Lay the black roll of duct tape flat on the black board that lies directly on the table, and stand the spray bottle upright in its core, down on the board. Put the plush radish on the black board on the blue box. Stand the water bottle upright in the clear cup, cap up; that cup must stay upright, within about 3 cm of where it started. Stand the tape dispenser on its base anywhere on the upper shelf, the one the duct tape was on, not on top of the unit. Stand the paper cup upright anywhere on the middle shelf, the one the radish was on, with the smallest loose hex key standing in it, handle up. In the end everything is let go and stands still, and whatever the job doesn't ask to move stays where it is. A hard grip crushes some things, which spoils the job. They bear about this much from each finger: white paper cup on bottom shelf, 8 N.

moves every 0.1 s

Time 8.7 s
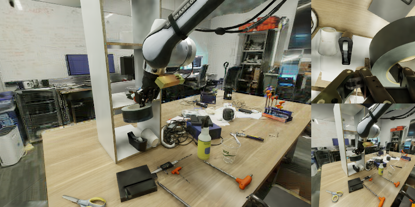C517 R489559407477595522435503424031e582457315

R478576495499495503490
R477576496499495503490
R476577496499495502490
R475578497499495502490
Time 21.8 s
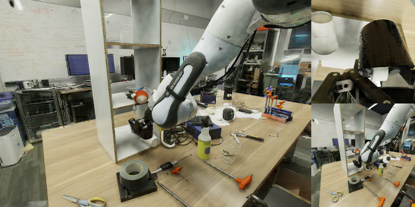C517 R483585421456580542433502426060e572469335

R526388448500509502490
R527389456501509503490
R528391463501509504490
R527392472501509504490
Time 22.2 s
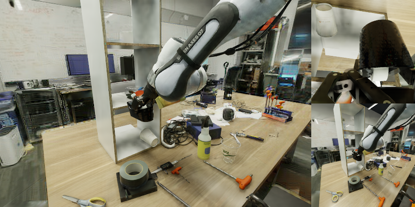C517 R485556409459580544430502429060e584456313

R526394479501508504490
R524394488502508505490
R522394495502508505490
R518393503502508506490
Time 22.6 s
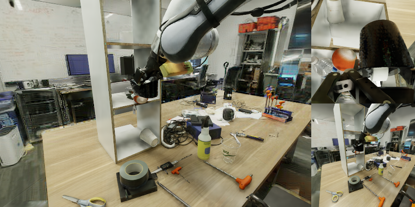C517 R490529406461579547427504432060e596452297

R516393508501508506490
R514393512501507506490
R512394514501507506490
R511394515501507507490
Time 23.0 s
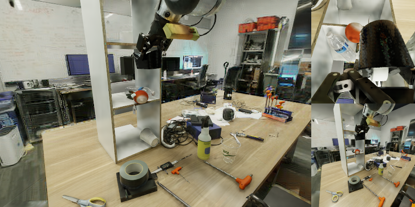C517 R494500408462578550424504436060e601452292

R510395515500507507490
R509402515500507506490
R508408514500506506490
R503435512500505506490
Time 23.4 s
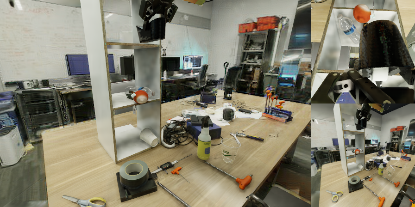C517 R497475411463577552421504439060e602452292

R499459511500504506490
R497479510500503505490
R497488509500503505490
R498489507500502505490
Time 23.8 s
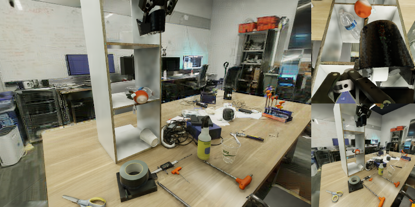C517 R497471412464577552421504439060e601452293

R499486506500502505490
R500485505500502505490
R500489503500501504490
R499494501
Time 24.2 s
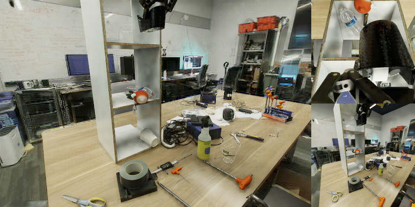C517 R497467413462576553419501441060e600452294

hold
R498502500
R499502500
hold
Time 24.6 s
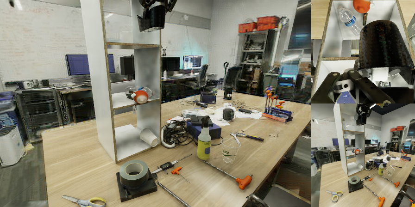C517 R497467413461576552419500441060e600452294

hold
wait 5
R497502503
R494503507
R485505519501500500490
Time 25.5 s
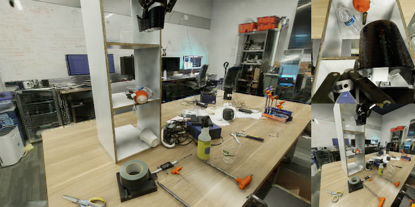C517 R496467414461575553419500441060e599452295

R477507530502500501490
R467507544
R461508555
R456506563502501500490
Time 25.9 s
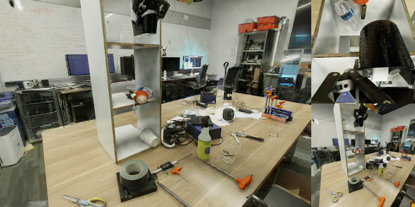C517 R490470422460574553420499441060e594452301

R454504568
R454502571
R454500572
R456499569
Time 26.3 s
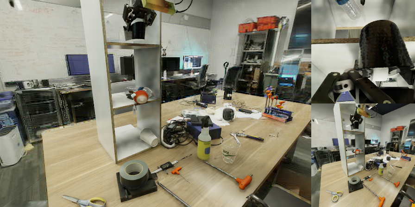C517 R475474441458573554419498441060e580459320

R459500566
R467502553
R474500543
R484503527
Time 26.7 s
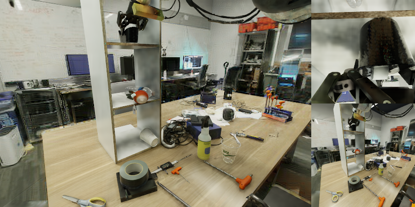C517 R466476455458573554419497441059e568470335

R491508516
R496505507501500497490
R500506504501500496490
R501506502500500496521
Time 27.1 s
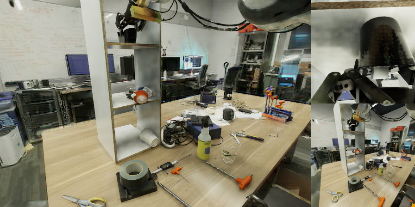C517 R464476458458572555419497441059e566474338

R501506502500500496521
R501506502500500496521
R501507502500500496514
R501509501500500496506
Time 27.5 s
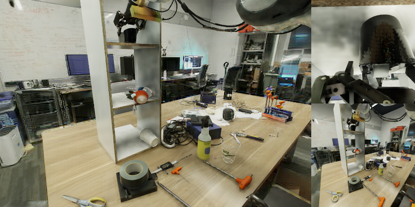C517 R464476458459572555419498441080e565475338

R501508501
R502505500
R502502499
R502499499
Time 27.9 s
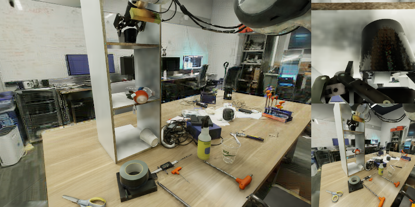C517 R464478458460573555419500441080e564475339

R502499499
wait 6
R503497497
R504494495
R508486488
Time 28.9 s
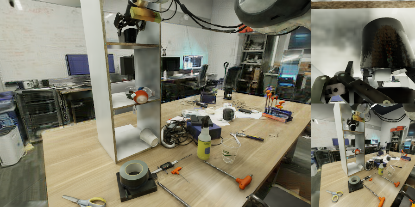C517 R464477458460573555419500441080e565475338

R513479482
R518472474
R523467467
R533469454497502498500
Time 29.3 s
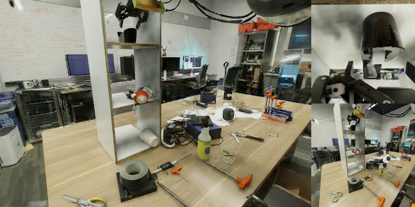C517 R468467453460572556419500441080e568470334

R541474443495503496500
R539505443494504495500
R536534446494506495500
R525570458495506496460
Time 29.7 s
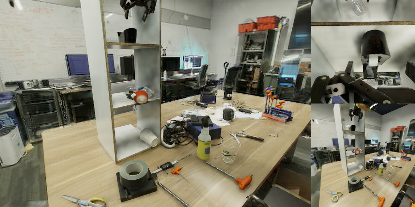C517 R478465439465577554418502443079e577461323

R516593468497506498460
R507603481499505501460
R502603489501504502468
R494595501503504504477
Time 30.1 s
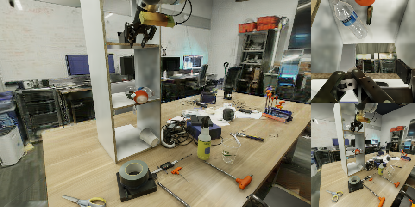C517 R479494436469578554416503446046e582457316

R488587511505504506485
R479580521507504508494
R472578531508504509500
R469572533508504509500
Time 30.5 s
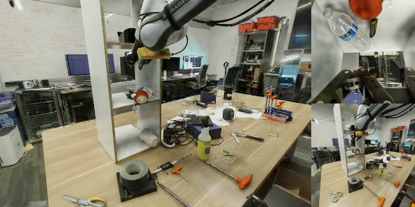C517 R475518443468573560414503450036e578460321

R467566534508503508500
R473542523505502507500
R479519513503501506500
R484500507502501505500
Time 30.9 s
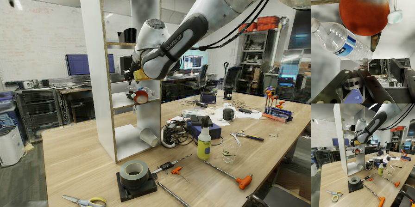C517 R471534449466569564413502451036e571465329

R488491504502501504500
R490492502501501504500
R492496501501501503500
R493499501
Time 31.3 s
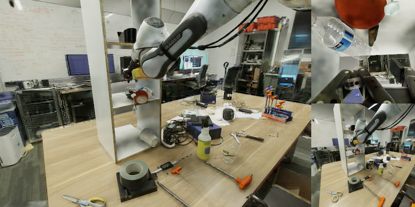C517 R469532450465568565412501452036e571466329

R495501501
R496502502
R498502502
hold
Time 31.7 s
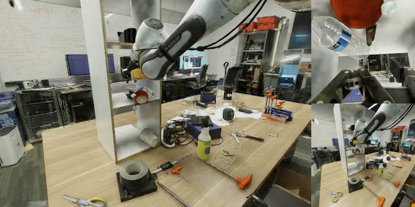C517 R468532450465567565412500452036e570466329

hold
hold
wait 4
R500507502498500499509
R499515505496500498509
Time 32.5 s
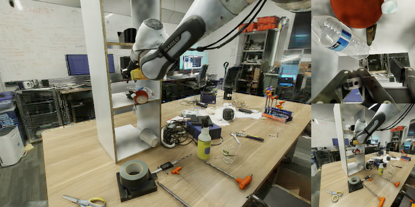C517 R468533450465567565412500452041e569467330

R497527510494501497507
R495537516493501497500
R492539518494500497500
R490538519496499498500
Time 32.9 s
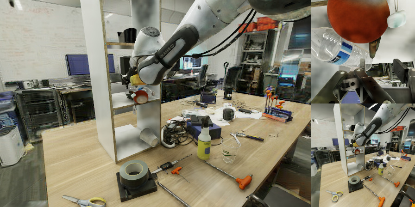C517 R467542454467570563411500454045e566470334

R489534519497499499500
R489530517
R490522515
R491516512
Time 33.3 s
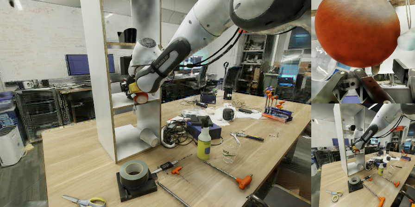C517 R465551458468572562411501454045e563476338

R494509509
R496503506
R498500504499499501460
R499499503499499501460
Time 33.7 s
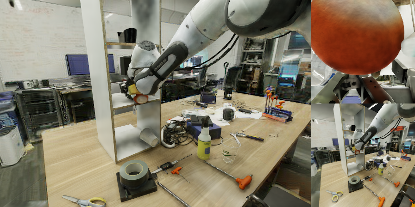C517 R464553459468571562411501454043e561478340

R499500502499499501460
R500501502498499500467
R499501501499499500475
R499501501499499500482
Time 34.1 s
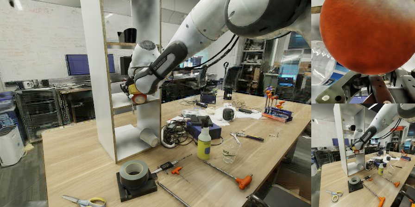C517 R464552460468572562412500453014e562478340

R499501500499499500486
R499501499499499500488
R500500499500500500488
R500500499500500500488
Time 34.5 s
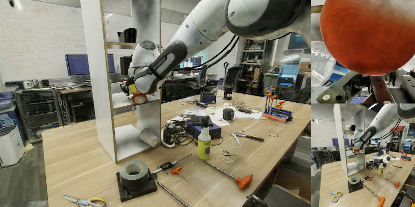C517 R464553460467572561412500453012e562478341

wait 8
R502492497
R504485495
R524475481499499499490
R544468468
R568465452497498498490
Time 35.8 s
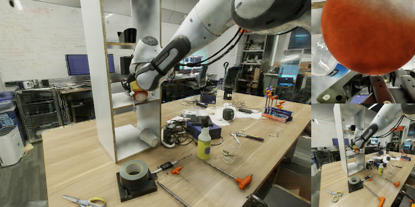C517 R465548459466571561412500452012e564476339

R584465439496497498490
R592471436496496498490
R595478437496495498490
R593490451497495498490
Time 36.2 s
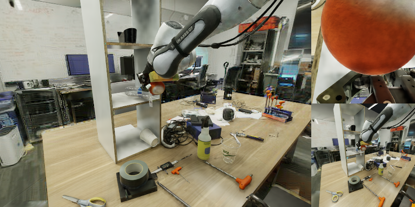C517 R489538446465574557414499450011e580460325

R590500466498495498490
R584513489499495498490
R579522507500495498490
R573532528501495499490
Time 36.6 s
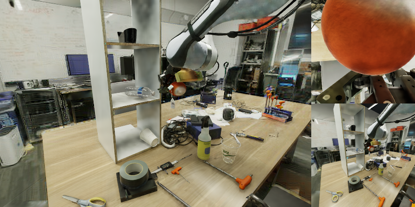C517 R511540444463576554416498446011e588455316

R569538544502495499490
R564542557502495499490
R559545567502495499490
R551545574502495500490
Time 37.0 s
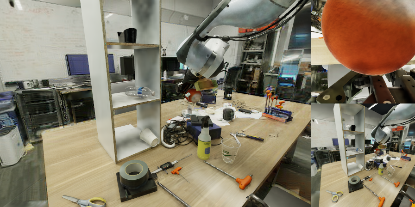C517 R533552456462576553418499443011e589458324

R545544578502496501490
R541543581502497502490
R538542582502498502490
R535541584503499503490
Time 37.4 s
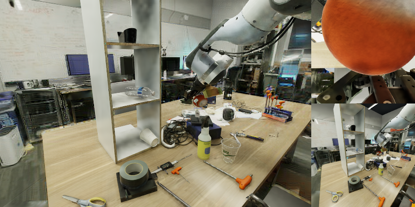C517 R550567479461576552420500440011e591470345

R533540586503500503490
R532540588504500503490
R532541590504500503490
R534543584504500502490
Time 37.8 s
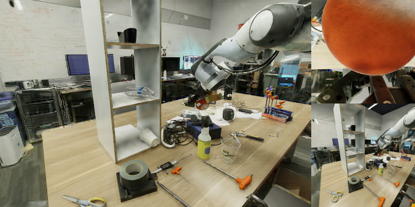C517 R560579501459574554419499441011e594487361

R536546578503500501490
R533546561
R530544547
R519529531
